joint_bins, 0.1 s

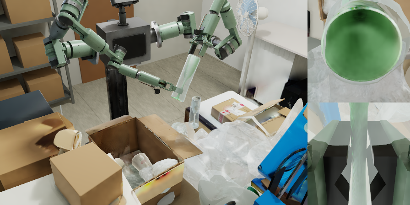R joints 40 81 -38 -113 9 52 -75, 534 26 467, 67 70 -25, -68 45 -57, 9. L joints -10 76 -72 -87 -79 116 14, 489 130 604, 26 -59 -76, -94 4 -34, 75. Camera 1492 -620 1188, -73 39 -56, 47 88 0

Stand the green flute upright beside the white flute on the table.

130 129 128 129 130 127 128 0 128 128 128 128 128 128 128 255
